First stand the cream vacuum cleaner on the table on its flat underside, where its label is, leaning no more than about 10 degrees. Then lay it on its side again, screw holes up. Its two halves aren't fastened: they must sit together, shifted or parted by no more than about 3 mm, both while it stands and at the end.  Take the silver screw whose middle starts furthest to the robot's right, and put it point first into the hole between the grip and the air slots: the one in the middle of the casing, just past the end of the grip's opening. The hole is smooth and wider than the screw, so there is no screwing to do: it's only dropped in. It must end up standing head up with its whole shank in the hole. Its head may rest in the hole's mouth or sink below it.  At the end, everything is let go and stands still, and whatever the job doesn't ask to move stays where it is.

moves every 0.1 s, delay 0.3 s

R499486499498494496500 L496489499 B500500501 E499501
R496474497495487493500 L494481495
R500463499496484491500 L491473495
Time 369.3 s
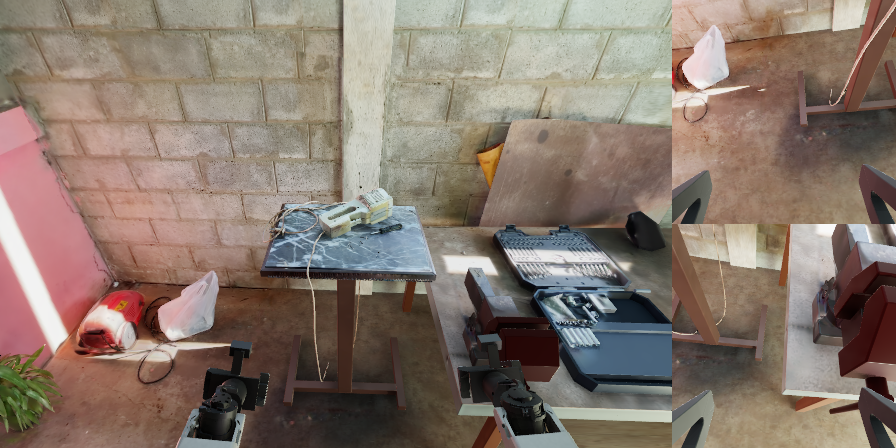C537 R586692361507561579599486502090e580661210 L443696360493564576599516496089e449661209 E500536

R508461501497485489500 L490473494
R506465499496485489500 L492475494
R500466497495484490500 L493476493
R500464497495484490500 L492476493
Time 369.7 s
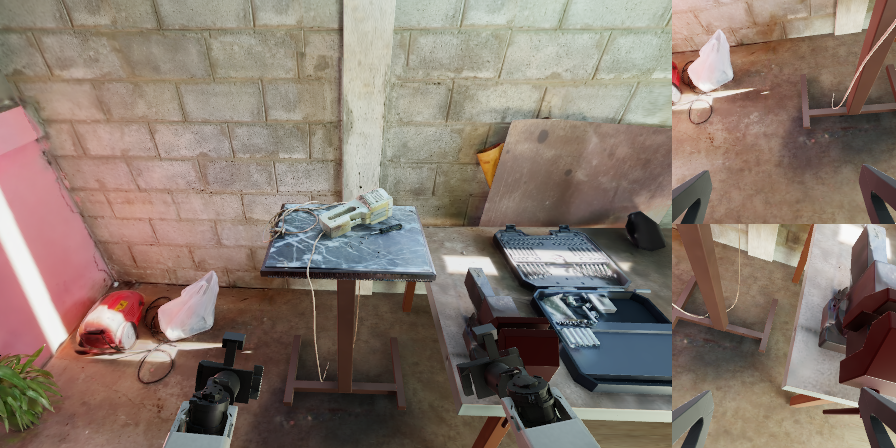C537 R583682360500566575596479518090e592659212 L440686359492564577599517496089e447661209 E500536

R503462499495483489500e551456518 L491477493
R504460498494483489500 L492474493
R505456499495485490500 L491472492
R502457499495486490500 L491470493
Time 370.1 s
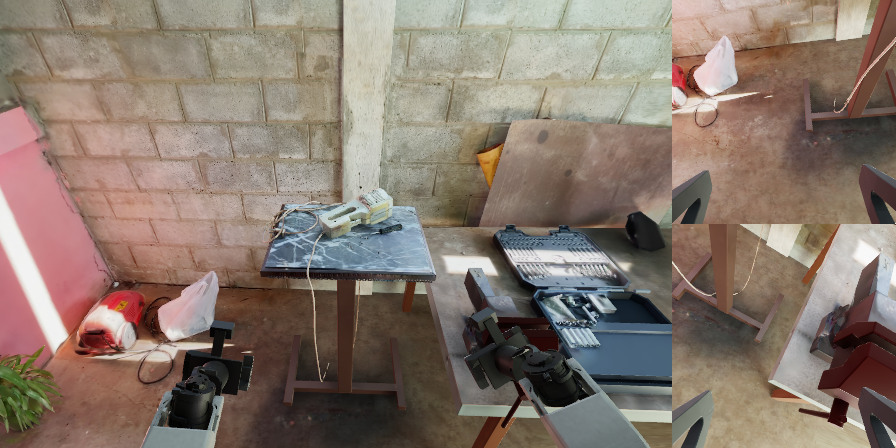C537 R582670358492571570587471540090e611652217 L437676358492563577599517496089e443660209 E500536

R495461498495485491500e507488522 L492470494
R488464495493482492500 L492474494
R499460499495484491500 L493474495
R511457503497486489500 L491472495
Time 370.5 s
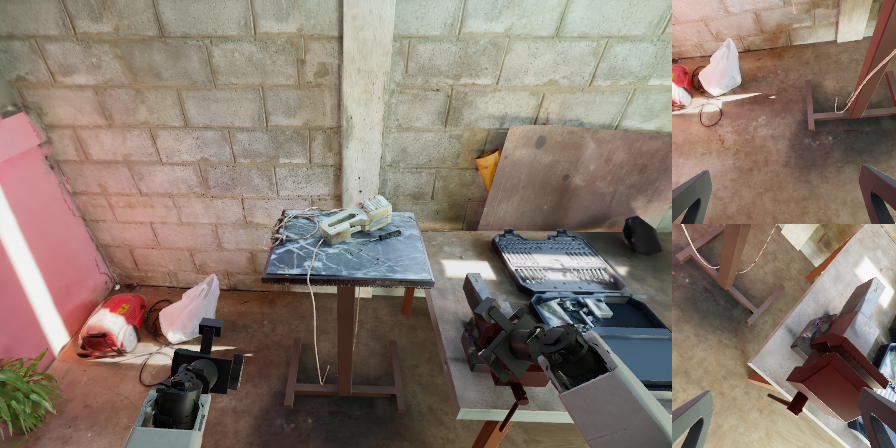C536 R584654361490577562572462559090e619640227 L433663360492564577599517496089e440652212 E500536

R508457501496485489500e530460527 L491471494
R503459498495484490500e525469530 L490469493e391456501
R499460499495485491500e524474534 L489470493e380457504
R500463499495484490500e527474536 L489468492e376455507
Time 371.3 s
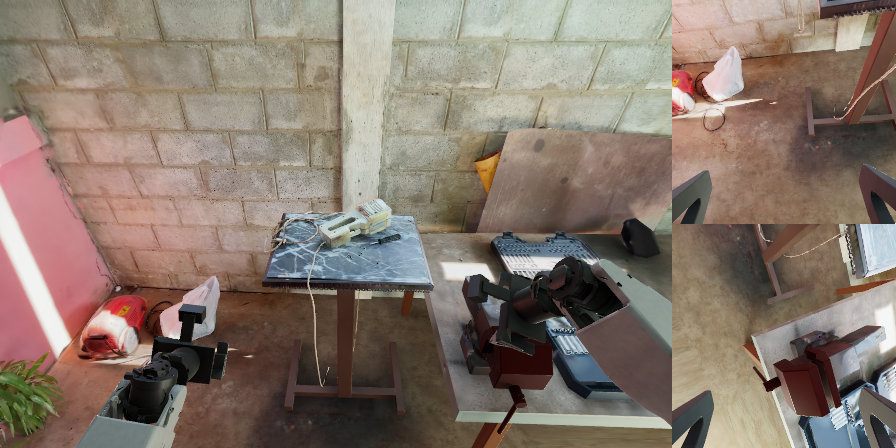C535 R578632356484589543530463588090e637622246 L427653357494563578599515496089e418647210 E500536

R501508497 L494487494e461475503
R501508497 L496494496e479486501
R501507498 L498500499
R500506498 L502504499
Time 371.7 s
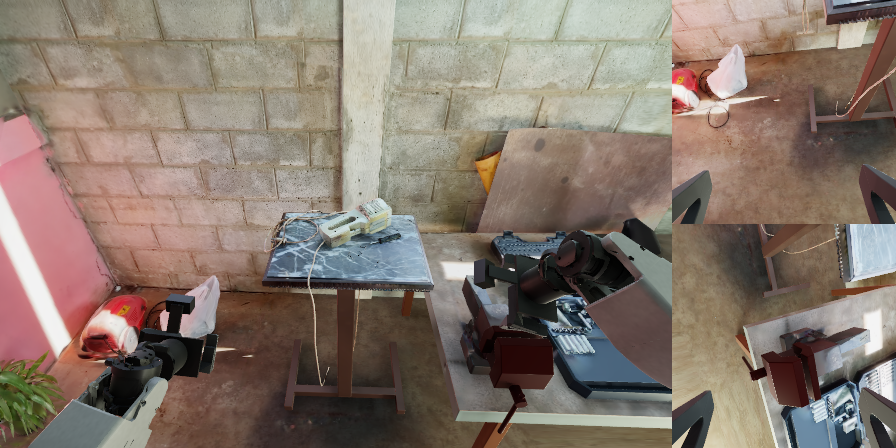C535 R579624358486589542523461589090e641616251 L425644354493564576599515496089e401638211 E500536

R500504499 L502505499
R500502500 L502505499
L502505499
L501505499
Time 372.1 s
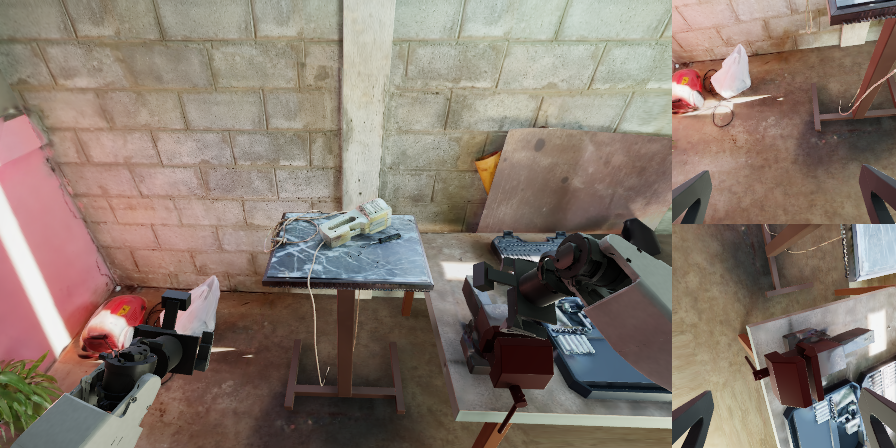C535 R579625357486590541523462590090e641616251 L423642354492565576598517496089e396634212 E500536

L500503499
hold
hold
L500502500
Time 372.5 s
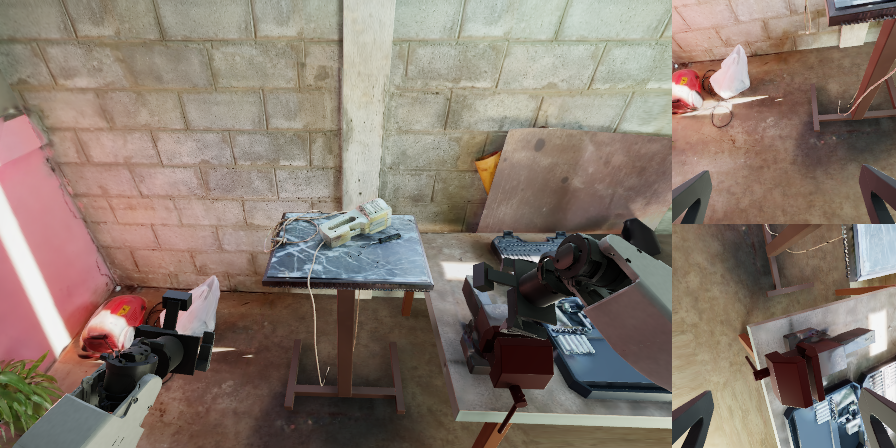C535 R579625357486590541523463590090e641616251 L424642354492564576599517496089e396634213 E500536

hold
B505500500
B510499500
B514499500
B518499500
B519499500
B520499500
B520499500
B520498500
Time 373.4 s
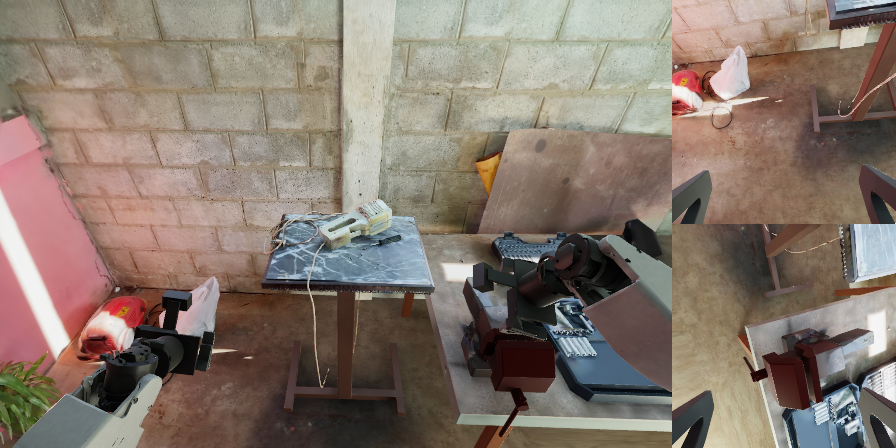C535 R577628359486590541522463590090e639619253 L422645356492564576599517496089e394637214 E500536

B520498500
B520498500
B520498501
B520498500
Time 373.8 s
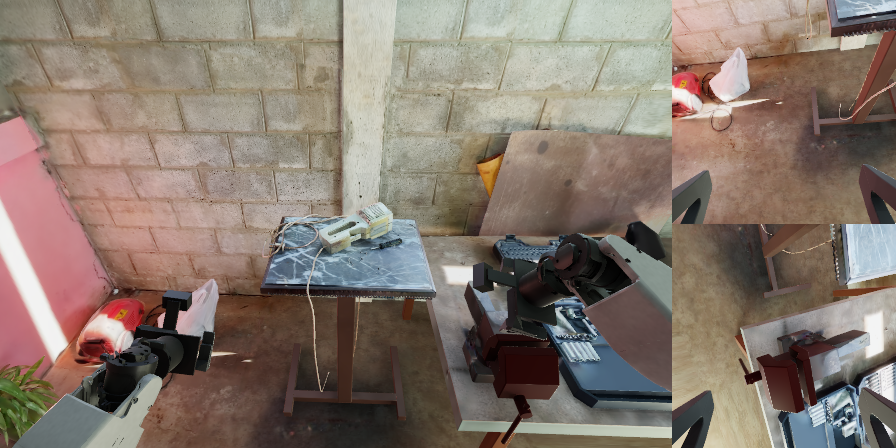C534 R578622362486590541522463590090e641613256 L423639359492564576599517496089e396631217 E500536

B520498500
B519498500
B519498500
B519498500
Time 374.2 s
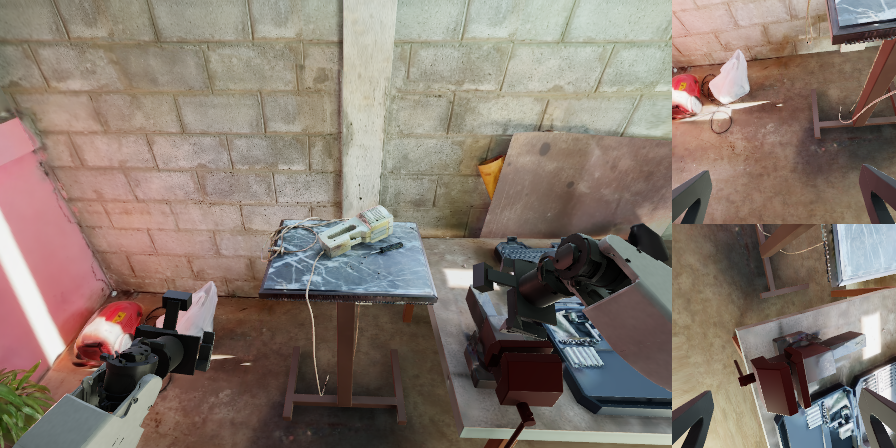C535 R579629361486590541522463590090e642620255 L424646357492564576599517497089e397638215 E500536

B520498500
B520498500
B520498500
B520498500
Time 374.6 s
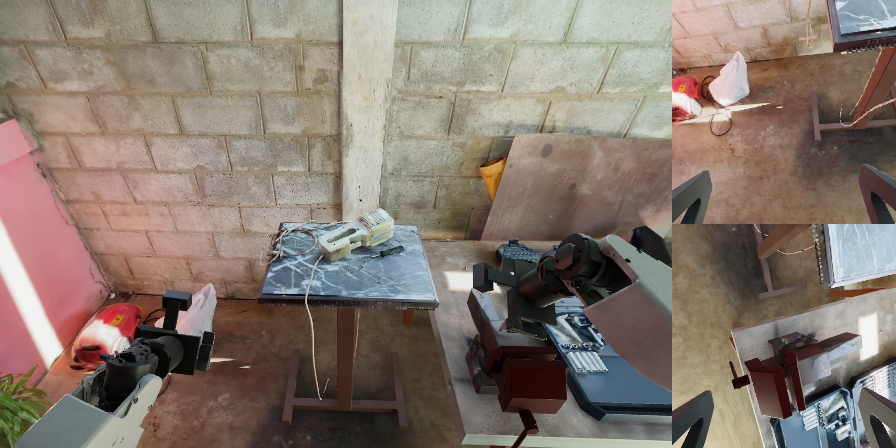C535 R578623359486590541523463590090e640614252 L423640356492564576599517496089e395631214 E500536

B520498500
B520498500
B520498500
B520498500
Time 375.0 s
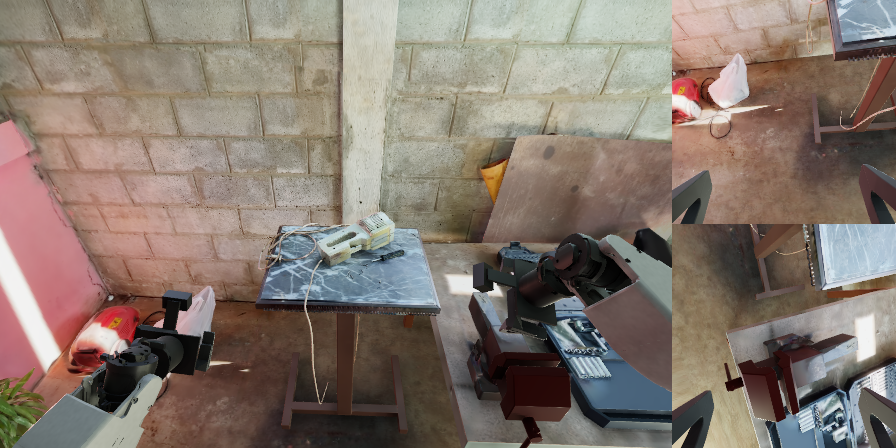C535 R579623356486590541522463590090e642613250 L424640352492564576599517497089e397631210 E500536

B519498500
B519498500
B519498500
B520498500
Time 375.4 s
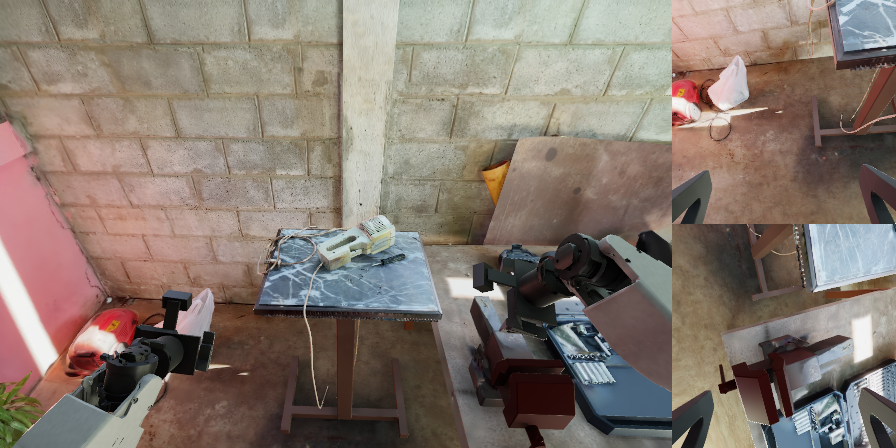C535 R578627357486590541522463590090e641618251 L423644353492564576599517497089e396636211 E500536

B520498500
B520498500
B520498500
B520498500
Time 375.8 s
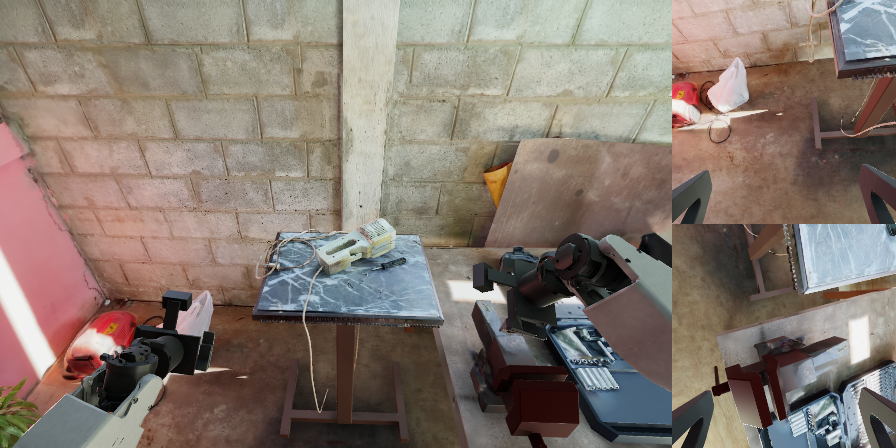C535 R576625356486590541522463590090e638616250 L421642353492564576599517496089e393634211 E500536

B520498500
B520498500
B520497500
B520497500
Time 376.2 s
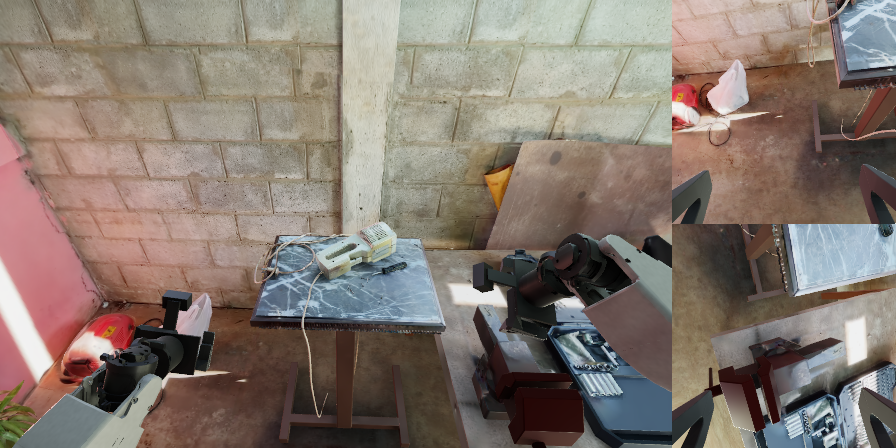C536 R579628358486590541523463590090e640619251 L423645355492564576598517496089e395637213 E500536

B519497500
B519498500
B519498500
B520498500
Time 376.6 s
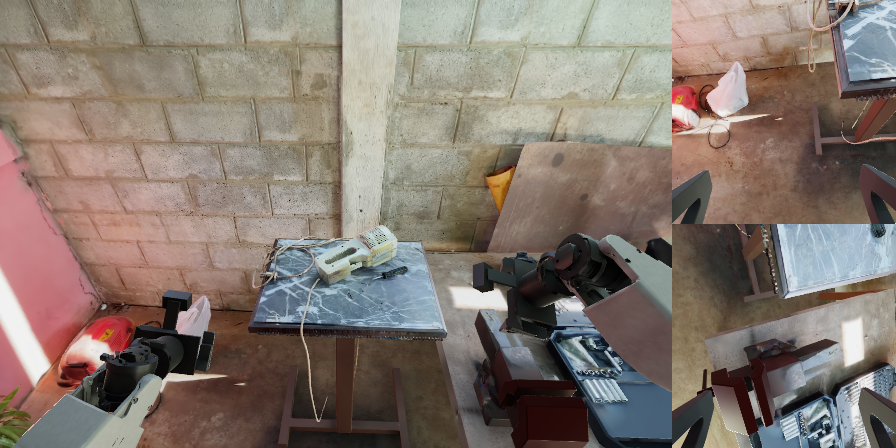C536 R580626357486590541522463590090e642617250 L425643353492564576599517496089e397635211 E500536

B520498500
B520498500
B520498500
B520498500
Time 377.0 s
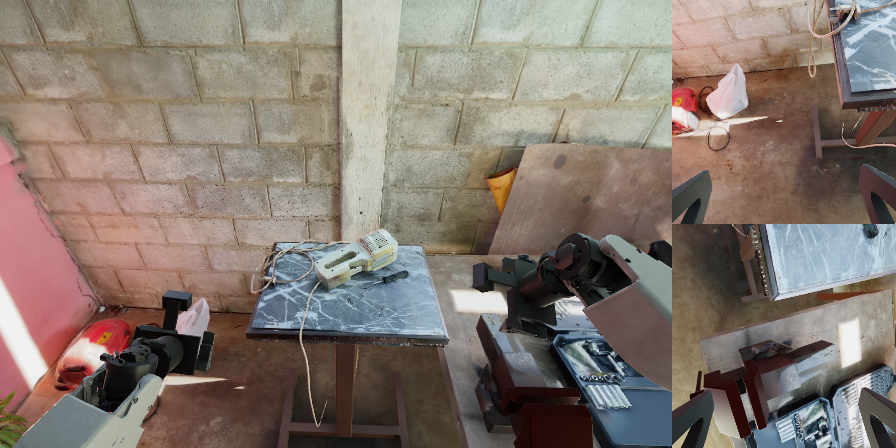C535 R580628359485590541521463590090e643619253 L425645353491564576599517498089e399637210 E500536

B520498500
B520498500
B520498500
B520498500
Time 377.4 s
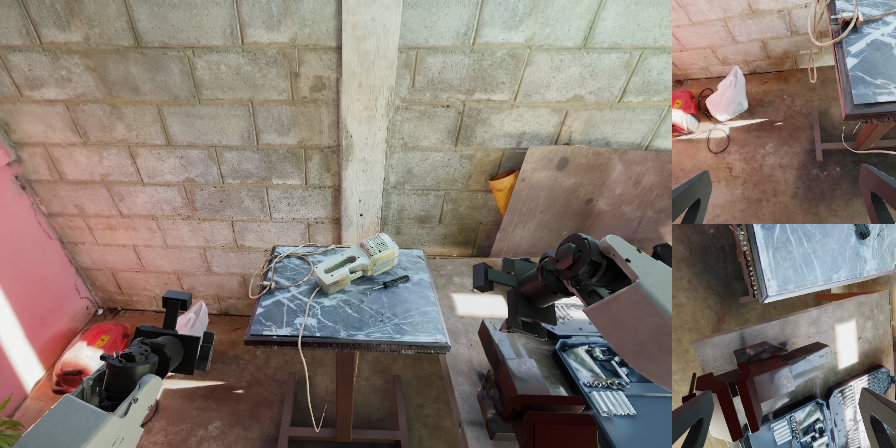C536 R576627356486590541523463590090e637617249 L421644354493564576598517495089e392635213 E500536

B520498500
B519498500
B519498500
B519498500
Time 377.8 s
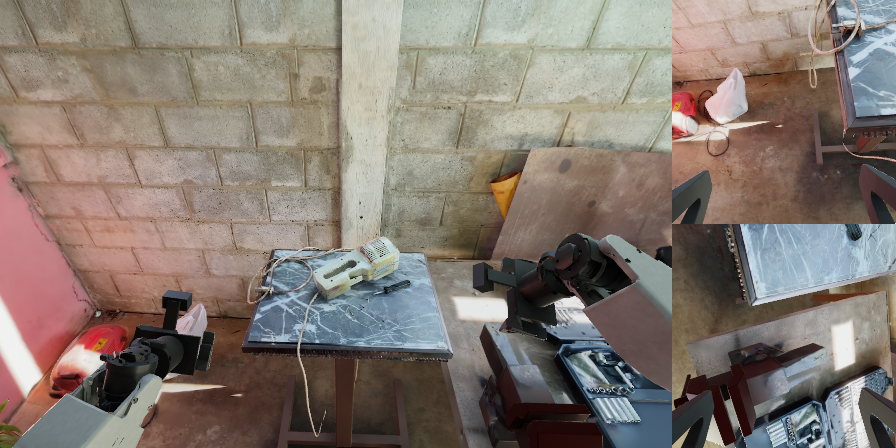C535 R579627357486590541522463590090e641618251 L424644354492564576599517496089e396636212 E500536

B520498500
B520498500
B520498500
B520498500
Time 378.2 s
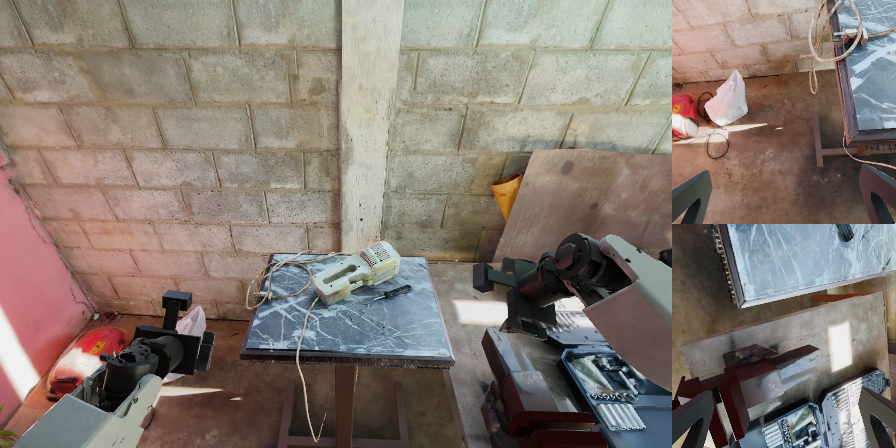C536 R581629357486590541522463590090e643619251 L426646354492564576599517496089e398637212 E500536

B520498500
B520498500
B520498500
B520498500
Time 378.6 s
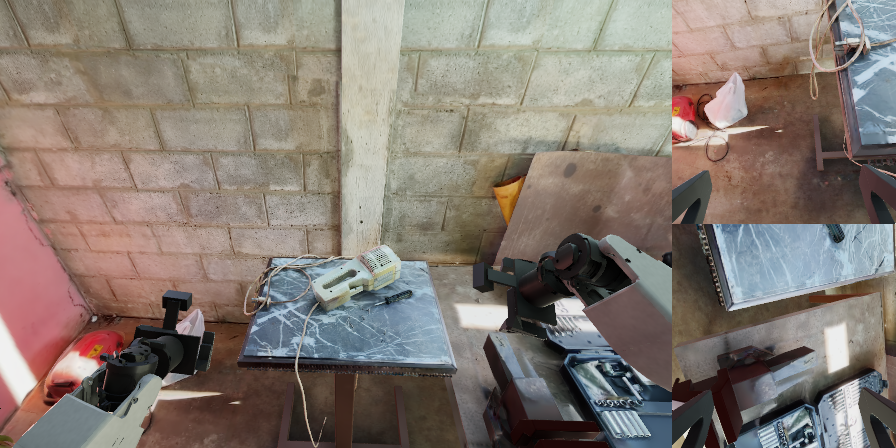C535 R578628358486590541523463590090e640619251 L423645355492564576598517496089e395637214 E500536

B519498500
B519497500
B519497500
B520497500
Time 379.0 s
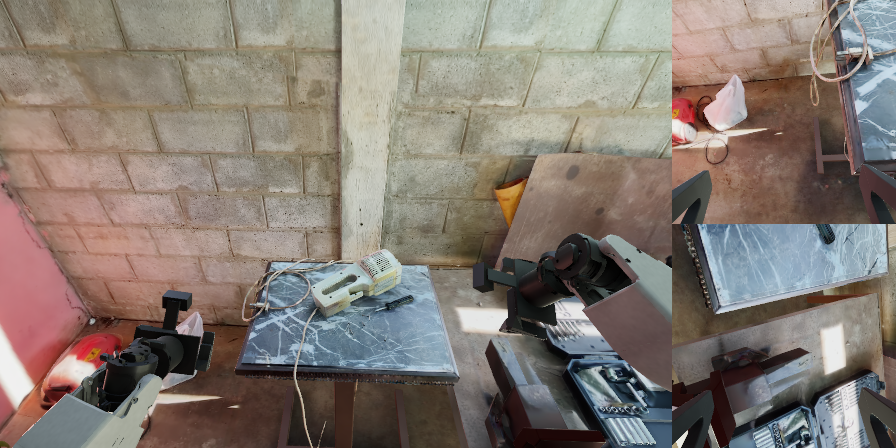C535 R579627357486590541523463590090e641618250 L424644354492564576598517496089e396636212 E500536

B520498500
B520498500
B520498500
B520498500
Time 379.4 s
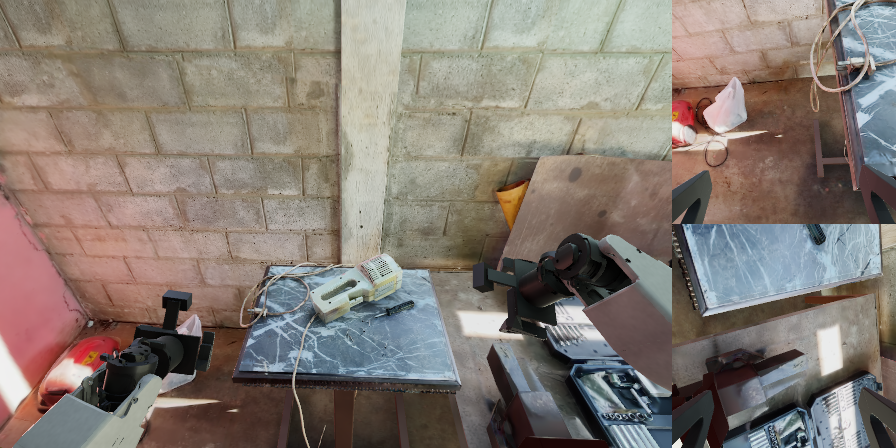C536 R578628357486590541522463590090e641619251 L423645353492564576599517497089e396637211 E500536

B520498500
B520498500
B520498500
B519498500
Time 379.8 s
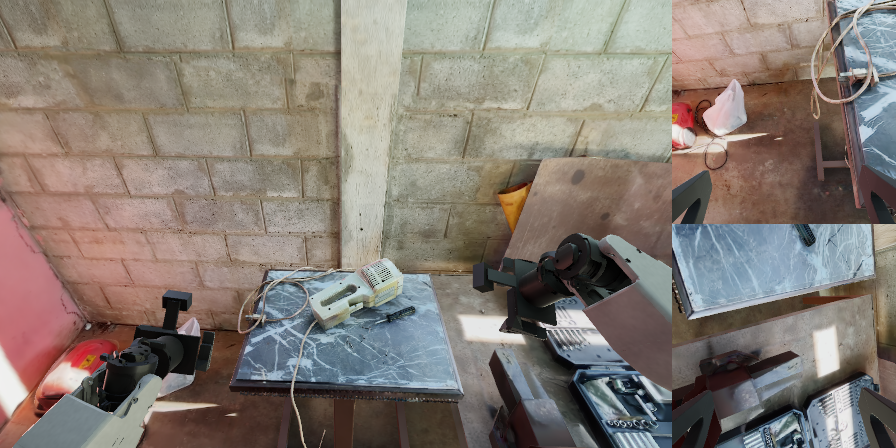C535 R583631355486590541523463590090e645621248 L428648352492564576598517496089e400639210 E500536

B519498500
B519498500
B520498500
B520498500
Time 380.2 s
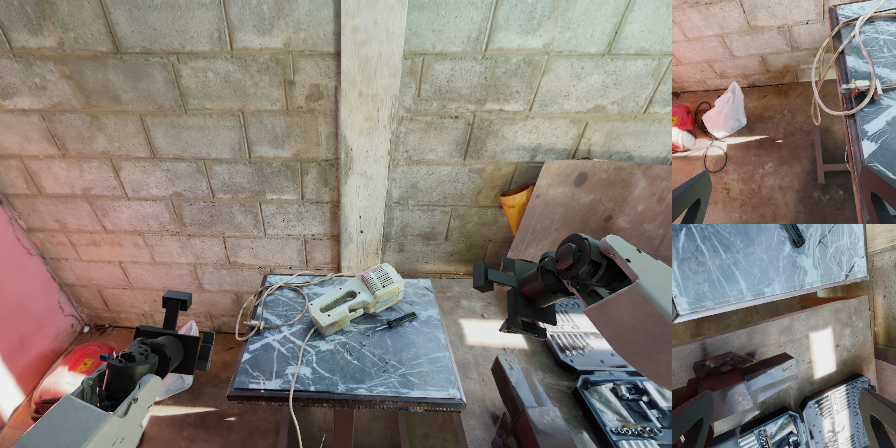C535 R582627358486590541522463590090e643617251 L426644355492564576599517496089e399635213 E500536

B520498500
B520498500
B520498500
B515498500
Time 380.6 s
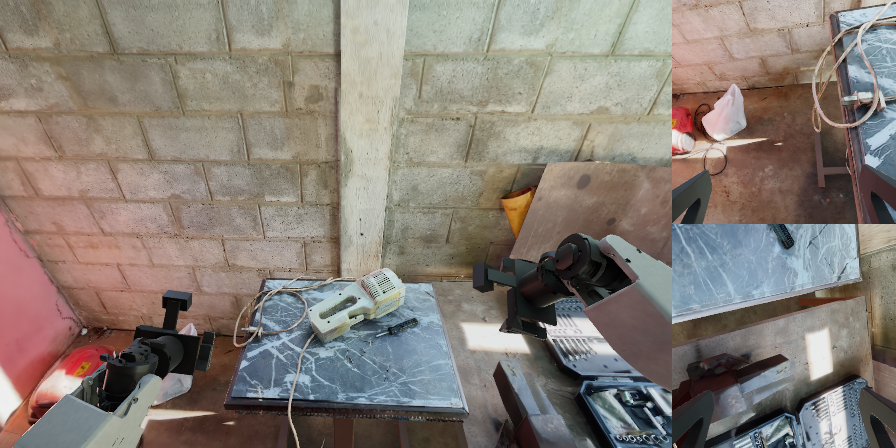C536 R583628358486590541522463590090e645619252 L427645355492564576599517496089e400637213 E500536

B510498500
B505498500
hold
hold
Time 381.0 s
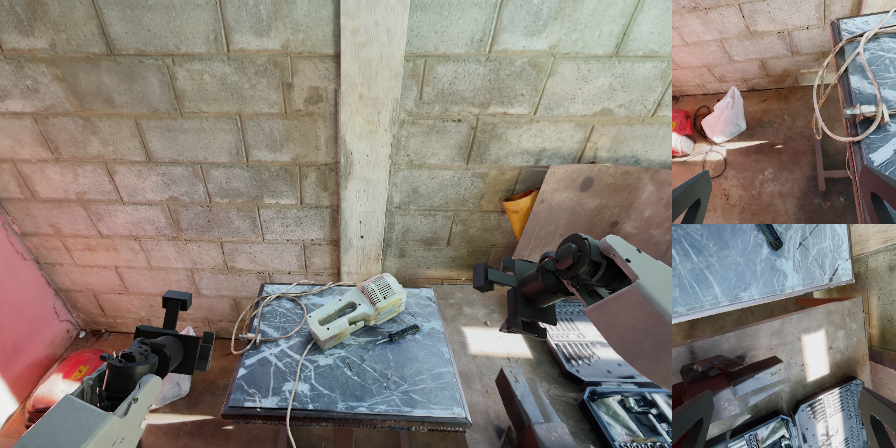C534 R579626360486590541522463590090e642617253 L424643355492564576599517497089e397635213 E500536

hold
R486504505499496497460
R473506510498493495460
R465503515498491495474
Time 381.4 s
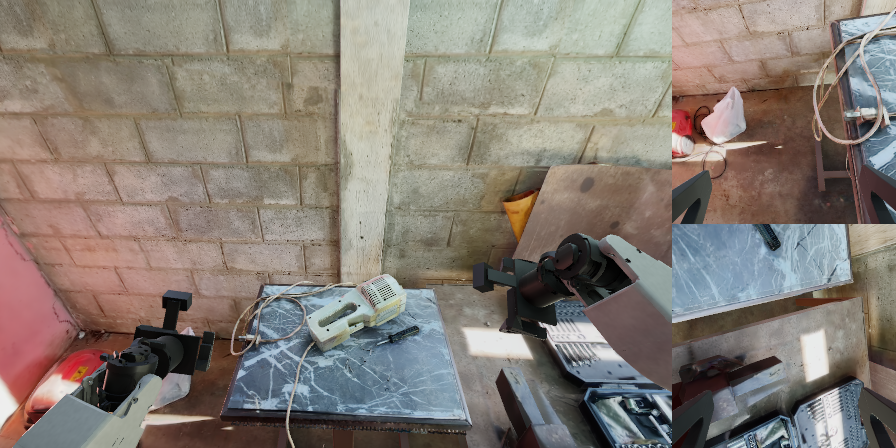C535 R580627359486590541523463590090e641617253 L424644356492564576599517496089e397635214 E500536

R463499517498491496494
R464500517498491496500
R465501517498491496500e483490534
R463502516498490496500e483487534
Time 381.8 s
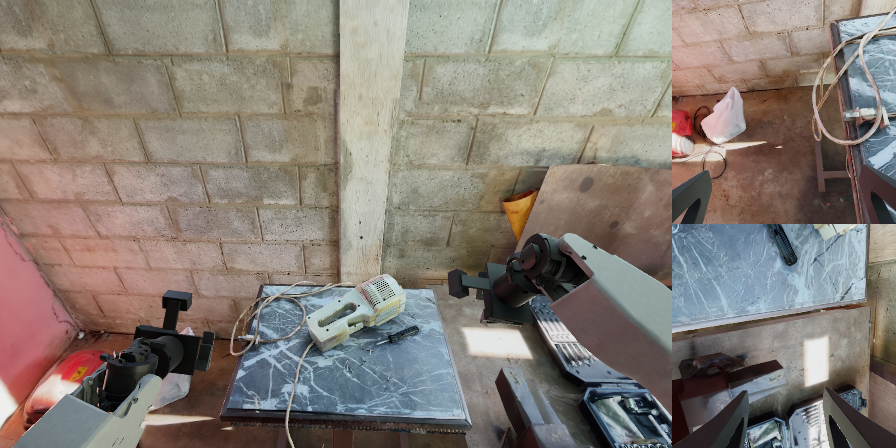C535 R570631361489593535511466594047e637617261 L424644356492564576599517496089e397635214 E500536

R465501517498490495500
R465498519499491495500
R462500517498491495500
R461504514497491496500e476485532
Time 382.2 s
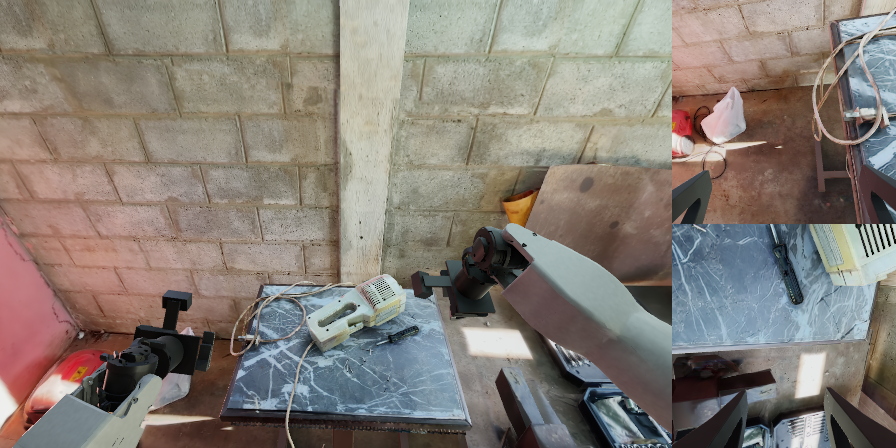C535 R556634366491595529496471596048e629614273 L424644356492564576599517496089e397635214 E500536

R462504514497491496500e478481532
R464500516498491495500
R467496521499491495500
R462499517498490496500
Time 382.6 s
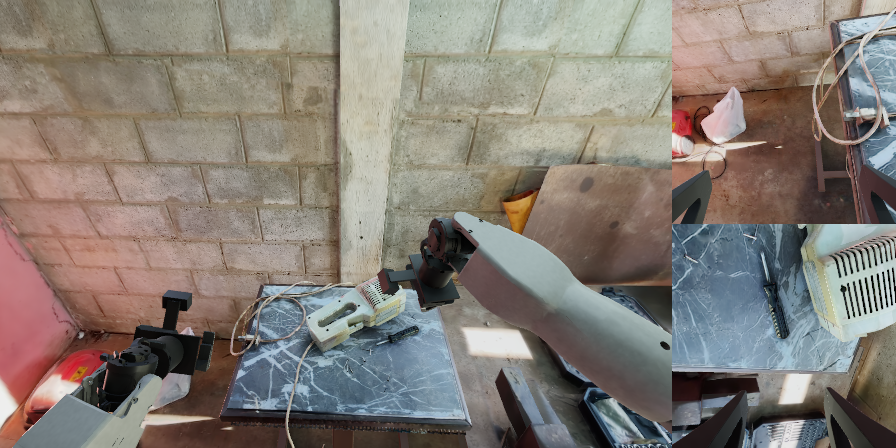C535 R542637371494597523482476595048e619610285 L424644356492564576599517496089e397635214 E500536

R460506513497490495500e469480528
R461510513497491495500e470478527
R464506517498492495500
R466502523499493496500
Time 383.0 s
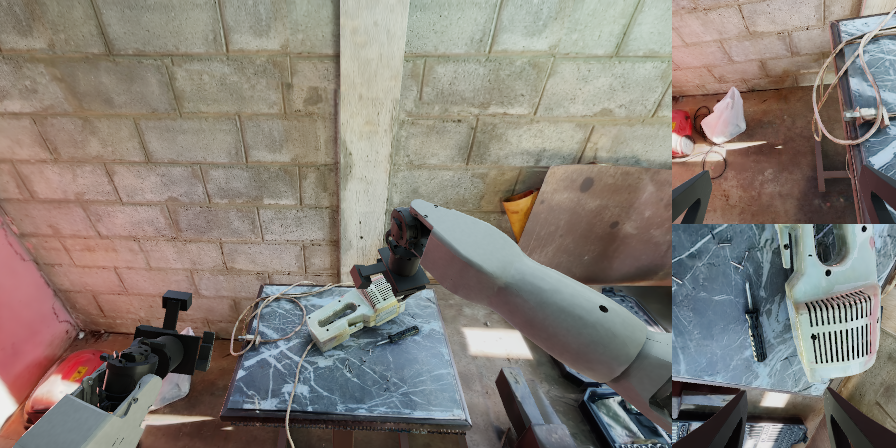C535 R530637378498598520468481593048e608605295 L424644356492564576599517496089e397635214 E500536

R464507518499492497500
R466514513498493497500e465487516
R478512506498496498500e479486512
R485505508499497498500
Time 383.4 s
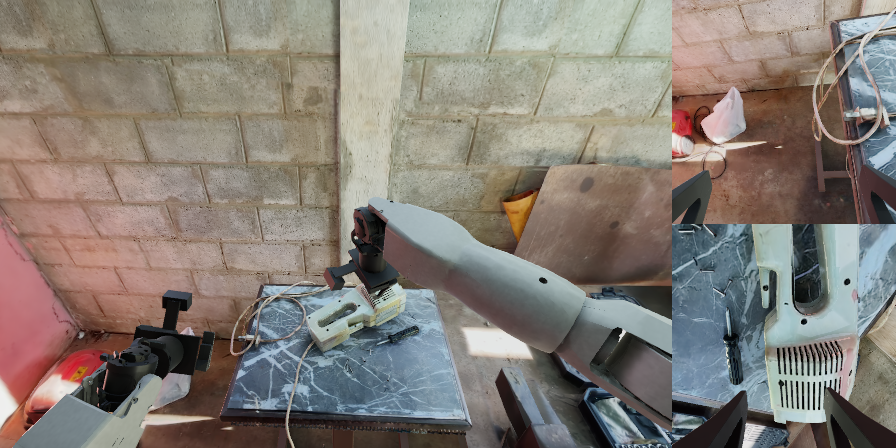C535 R518641385503599516457487589048e596599303 L424644356492564576599517496089e397635214 E500536

R486499513501497499500
R487505512500497498500
R485507506499497499500
R486507502e487491506
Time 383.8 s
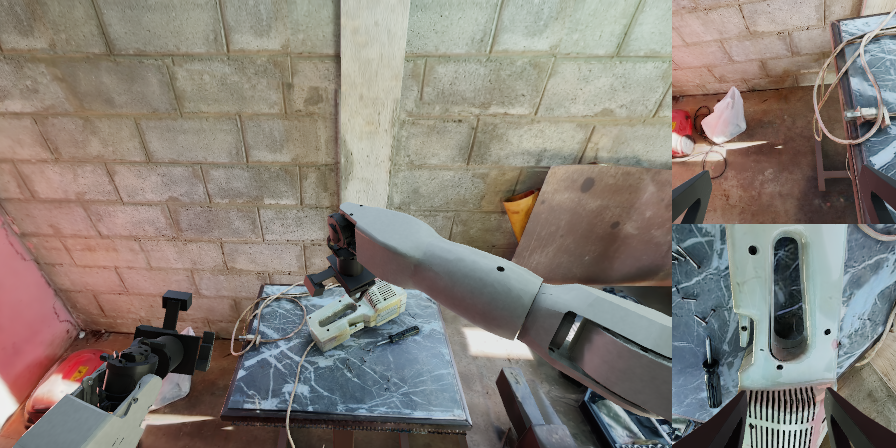C535 R509646387505599513451491587048e586595307 L424644356492564576599517496089e397635214 E500536

R489505503500498499500e491489506
R494501505
R494498508501499499500
R492501505
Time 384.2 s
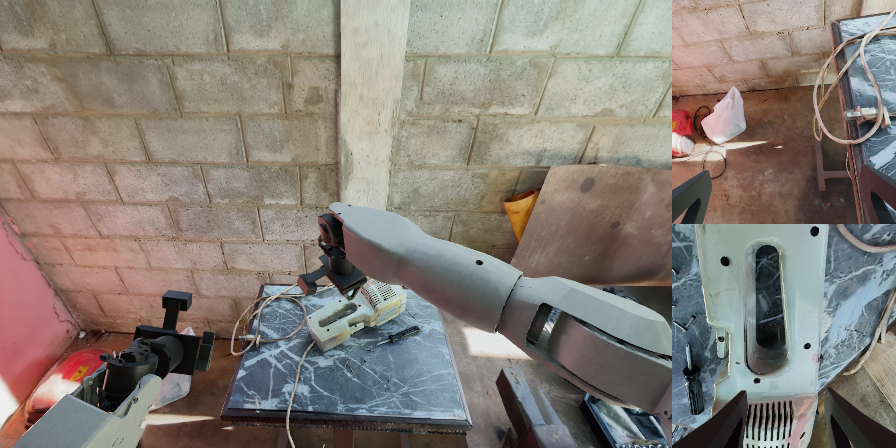C535 R505649389507599512447493585048e580593309 L424644356492564576599517496089e397635214 E500536

R491503503
R494502501
R497502500e498495502
R499501501e500495502
